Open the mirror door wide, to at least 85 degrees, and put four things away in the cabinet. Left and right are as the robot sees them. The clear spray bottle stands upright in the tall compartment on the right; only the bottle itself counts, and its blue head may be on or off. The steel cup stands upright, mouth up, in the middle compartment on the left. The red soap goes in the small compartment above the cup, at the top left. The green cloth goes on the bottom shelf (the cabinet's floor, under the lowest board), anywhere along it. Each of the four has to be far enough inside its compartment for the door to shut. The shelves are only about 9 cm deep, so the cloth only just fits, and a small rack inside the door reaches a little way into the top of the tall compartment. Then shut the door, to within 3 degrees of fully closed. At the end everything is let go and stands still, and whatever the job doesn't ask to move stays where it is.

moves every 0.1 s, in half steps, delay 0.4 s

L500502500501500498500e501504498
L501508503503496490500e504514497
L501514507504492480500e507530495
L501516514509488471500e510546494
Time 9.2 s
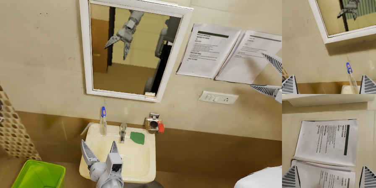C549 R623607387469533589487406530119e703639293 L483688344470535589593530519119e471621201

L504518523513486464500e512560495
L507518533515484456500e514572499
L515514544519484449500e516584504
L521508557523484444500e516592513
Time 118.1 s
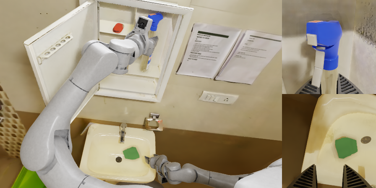C549 R559797378484581556404500472051e646699297 L527617434537534586592499461030e453619298

L472506444
L470508443
L471508441
L473508440e487490424
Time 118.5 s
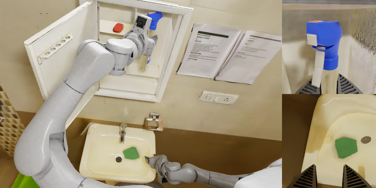C549 R559797378484581556404500472051e646699297 L525613428537534587592499461030e451617293

L476508444e490488426
L481504467
L486508472
L491504466
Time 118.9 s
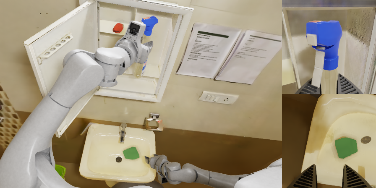C549 R559797378484581556404500472051e646699297 L520613417537534586592500461030e448617281

L490506467
L493506476e499514481
L494504478e500520491
L501516482
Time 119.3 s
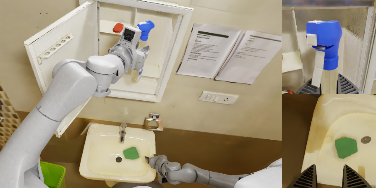C549 R559797378484581556404500472051e646699297 L517613409537534587592500461030e447616271

L500514484
L499508486
L500508488e499518502
L500504488e499522506
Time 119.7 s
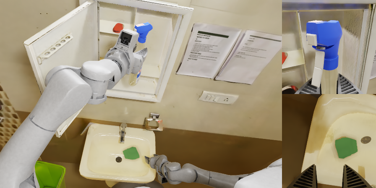C549 R559797378484581556404500472051e646699297 L515612404536534587592500461030e447617266

L504512489
L501508489
L499506493
L502506496
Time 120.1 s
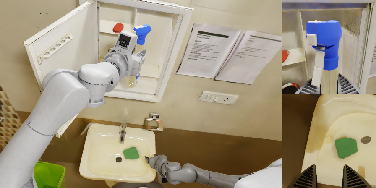C549 R559797378484581556404500472051e646699297 L514612401536534587592501462030e447619264

L504504497
L502504496
L502504496
L504504497
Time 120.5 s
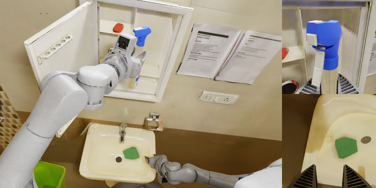C549 R559797378484581556404500472051e646699297 L514613400536534587592500461030e447620264

L503502499
hold
hold
hold
hold
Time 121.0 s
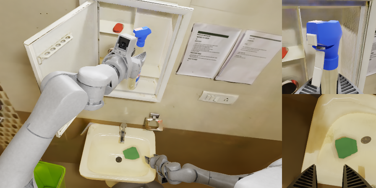C549 R559797378484581556404500472051e646699297 L514614400537534587592500461030e447620263

L498514504499498502490e500502500
L494552515495496502490e500512504
L490604527491494504490e501528507
L490650531487492507490e501544510
L501690523483494507490e502558508
L511714508483496507490e505570503
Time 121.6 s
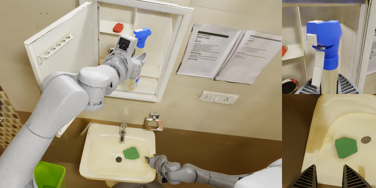C549 R559797378484581556404500472051e646699297 L514616400536536586592500462030e447621264

L528726486483498507490e510578494
L546728461482500504490e515582485
L559710441485500503490e518580476
L570686426487502502490e522576469
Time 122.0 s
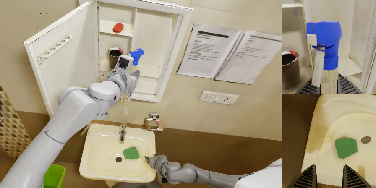C549 R559797378484581556404500472051e646699297 L511647406529545585594503466030e447630265

L576654419489504499490e524570461
L574622419493504496490e523560458
L565592426496502495490e522546460
L554564438496502495490e518534467
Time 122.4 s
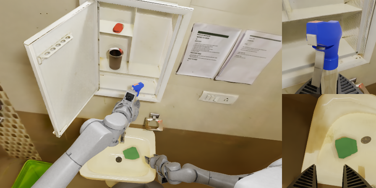C549 R559797378484581556404500472051e646699297 L520690399526555580594504467030e450645262

L533534464e511520479
L515512485e505508491
hold
L499496502
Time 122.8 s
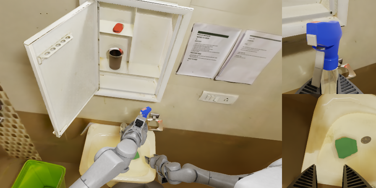C549 R559797378484581556404500472051e646699297 L533713384528558577593502464030e454655255

L498496504
L498496504
hold
hold
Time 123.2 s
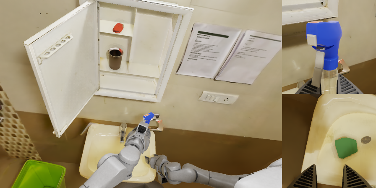C549 R559797378484581556404500472051e646699297 L536716381529558576593501464030e455658253

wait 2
L490510510501496498490e502506501
L463536539504484497490e509522505
L432576563506470497490e520544513
L411608572509462500490e531560519
L416634554509464505490e539568521
L441642529511470508490e547570523
L477630504514482512490e549564522
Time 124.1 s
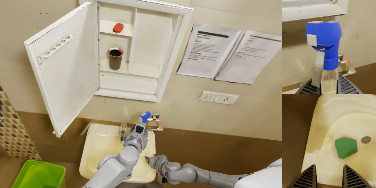C549 R559797378484581556404500472051e646699297 L531721386523556579596501471030e457661254

L512606486515494515490e547556519
L530572482513500514490e539542517
L526540487508502507490e526526512
L509510500e511510506
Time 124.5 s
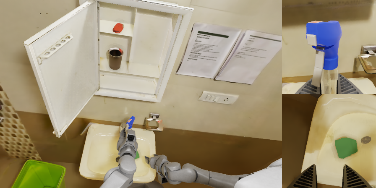C549 R559797378484581556404500472051e646699297 L517749393502551586599507493030e465674257

hold
hold
hold
hold
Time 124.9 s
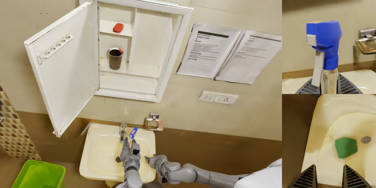C549 R559797378484581556404500472051e646699297 L522763389498545589599515494030e472682260

L503520504501500503490
L506542506499502506490
L508554507497502505490
L506552510497502505490
L509554509499504506490
L509552509499504506490
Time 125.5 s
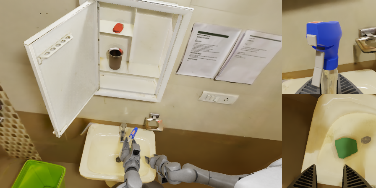C549 R559797378484581556404500472051e646699297 L522766390498544590598517494030e473683261

L506552510
L507550513498502504490
L505548512
L502540513501502503490
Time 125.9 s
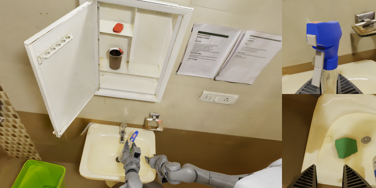C549 R559797378484581556404500472051e646699297 L524777391498546589597521491030e479687265

L501524510
L501518510
L499520511498500499490
L500520509
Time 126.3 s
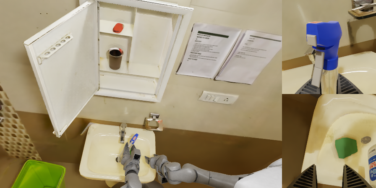C549 R559797378484581556404500472051e646699297 L525787393498547588597523489030e484690269

L499512506
L500510504
L500512504
L500512504
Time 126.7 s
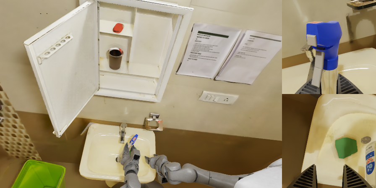C549 R559797378484581556404500472051e646699297 L525792394499547588596524489030e488692272

L500510504
L500508504
L500508504
L500508504
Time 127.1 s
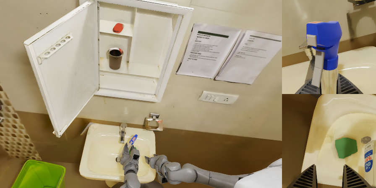C549 R559797378484581556404500472051e646699297 L524794395499547588597524489030e489693274

L501504503
hold
hold
hold
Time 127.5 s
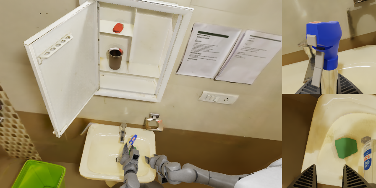C549 R559797378484581556404500472051e646699297 L524796396498547588597524489030e491693275

L500502504499500502490
L501506507
L501508507
L502506505499498502490
L502504508
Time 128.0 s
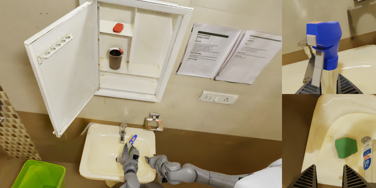C549 R559797378484581556404500472051e646699297 L524796396499547588597524489030e492693276

L501508507
L501508507
L501504507
L502504508501498503490
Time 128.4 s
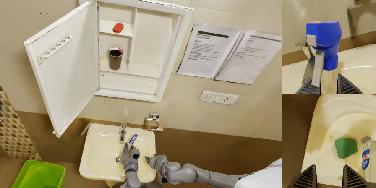C549 R559797378484581556404500472051e646699297 L525797398498548588596524489030e493693277

L502506508
L502504508
L501504507
L501504507
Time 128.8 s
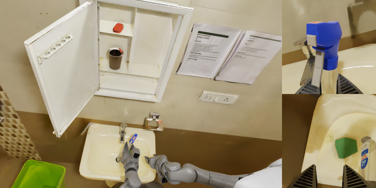C549 R559797378484581556404500472051e646699297 L525799399497548588596525490030e495694279

L502504508
L502506508499500502490
L502506508
L502504505
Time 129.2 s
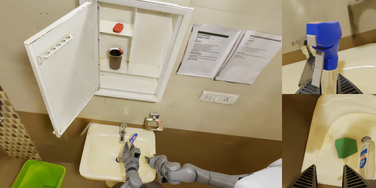C549 R559797378484581556404500472051e646699297 L525800400496548588596526491030e498694281

L502504501
L503506499
L503508499
L502506501
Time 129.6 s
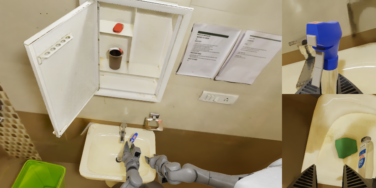C549 R559797378484581556404500472051e646699297 L525801402495548588596527491030e500694283

L502506501
L504502500501498498490
L507500499
L505498498502498496490
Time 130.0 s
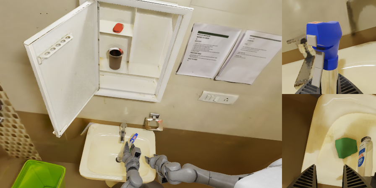C549 R559797378484581556404500472051e646699297 L526802402495548588596527491030e501694284

L502500496
L503502495500496496490
L503502495
L503502495
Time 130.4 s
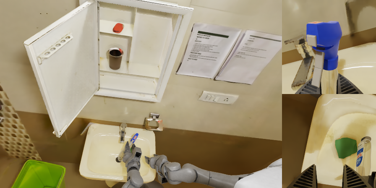C549 R559797378484581556404500472051e646699297 L527802402495547588596526491030e503694285

L503502495500496496490
L503502495500496496490
L500502496500496496490
L497502496500496496490
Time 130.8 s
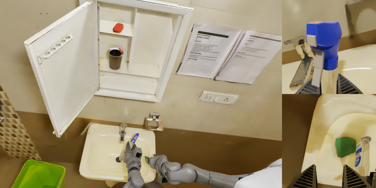C549 R559797378484581556404500472051e646699297 L528802402495546588597524492030e504695285

L498502495500496496490
L501502494500498496490
L500502496500498496490
L499500497501496494490
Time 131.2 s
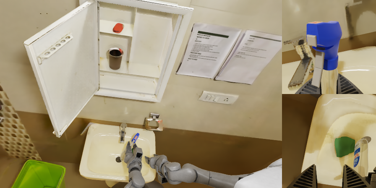C549 R559797378484581556404500472051e646699297 L529801402495546589597522494030e505695285

L499500497501496494490
L503500495501496494490
L502500496501496494490
L502500496501496494490
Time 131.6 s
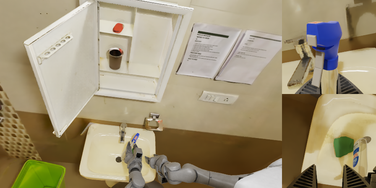C549 R559797378484581556404500472051e646699297 L529801402495545589598520495030e505695284

L500500496501496494490
L500500496
L499502497
hold
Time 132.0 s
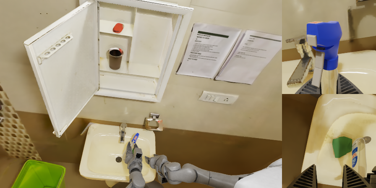C549 R559797378484581556404500472051e646699297 L529801401495545589599516497030e506695284

hold
hold
hold
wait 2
L500500496499498497490
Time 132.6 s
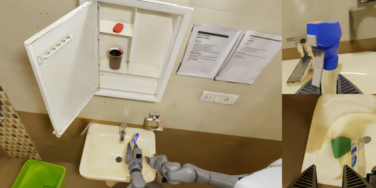C549 R559797378484581556404500472051e646699297 L530801401495544589599514498030e507696284

L501500494500498496490
L499500493500498496490
L497500494500498496490
L498500495501498494490
L499498493501498494490
L501500494500496496490
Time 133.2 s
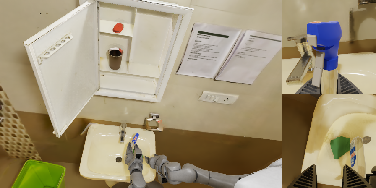C549 R559797378484581556404500472051e646699297 L530800400495544589599512500030e506696283

L501500494500498496490
L500498496503498495490
L500498496503498495490
L501500494500496496490
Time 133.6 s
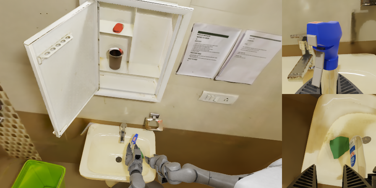C549 R559797378484581556404500472051e646699297 L530800399495544590600508502030e506696282

L503498495500498496490
L503500495500498496490
L498502495500498496490
L500498496500498496490
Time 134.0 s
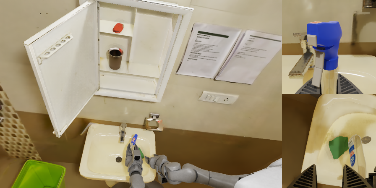C549 R559797378484581556404500472051e646699297 L530800398495543590600504504030e507697281

L500498496502498496490
L498500495500498496490
L500500496501496494490
L503500495501498494490
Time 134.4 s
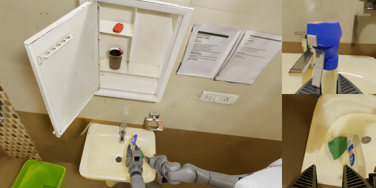C549 R559797378484581556404500472051e646699297 L530800398495543590600500505030e507697280

L503498495501498494490
L502496496
L501496498500498496490
L499500497
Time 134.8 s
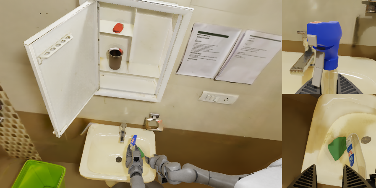C549 R559797378484581556404500472051e646699297 L530800397495543590600497507030e507697279

hold
hold
hold
hold
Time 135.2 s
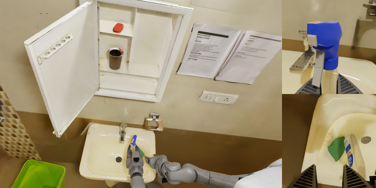C549 R559797378484581556404500472051e646699297 L531799396495542591599493509030e507697278

R494514511499498502500
R490528522500496504500
R487528536499496506494
R483526543501496507494
R482526545501496507494
R482526545501494507500
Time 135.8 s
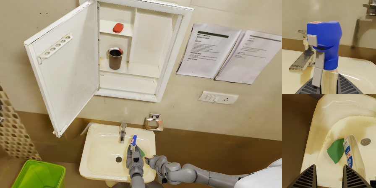C549 R559800377483582555404499471051e645699298 L531799396495542590599493509030e507698277

R482526545501494507495
R483524543502496505500
R488512530
R486508526501496503500
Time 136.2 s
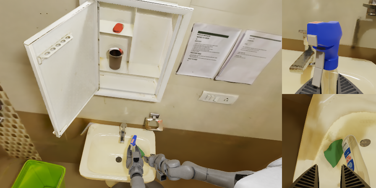C549 R556807383477582553405494468043e643700301 L531799396495542590599493509030e507697277

R483512527500496504500
R486512529500496504500
R488504523
R491502520502498501494
